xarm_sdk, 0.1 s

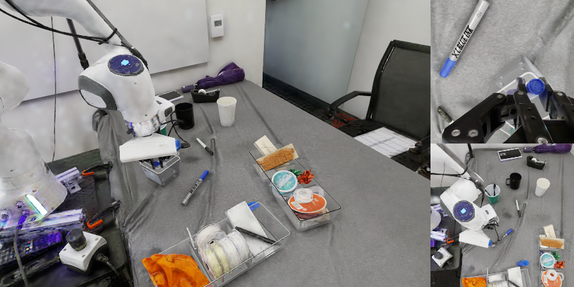R 344 -95 125, 8 23 -97, -95 32 0, 17. Camera 254 -734 610, 34 75 -57, 89 -45 -6
arm.set_servo_cartesian([344.0, -94.9, 125.4, -179.8, 14.4, -108.7])
arm.set_gripper_position(177)

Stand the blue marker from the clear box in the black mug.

arm.set_servo_cartesian([342.6, -103.0, 194.4, -179.3, 9.6, -105.2])
arm.set_gripper_position(0)
